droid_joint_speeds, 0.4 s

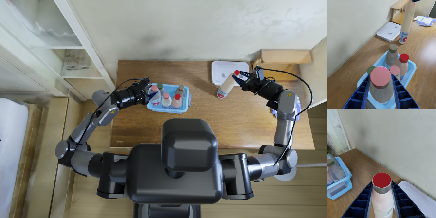R joints -16 -60 -14 -80 67 -64 26, 492 -341 297, 65 66 -38, 71 -70 -1, 33. L joints -19 56 -6 -130 -104 -56 -78, 399 95 302, 50 -71 -50, -82 -57 -2, 38. Camera -12 35 1261, 30 1 -95, 1 -100 0

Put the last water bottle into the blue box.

[0.00, -0.05, -0.02, -0.06, 0.01, 0.00, 0.09, 1.00, 0.26, -0.27, -0.27, 0.30, -0.17, 0.28, 0.52, 1.00]
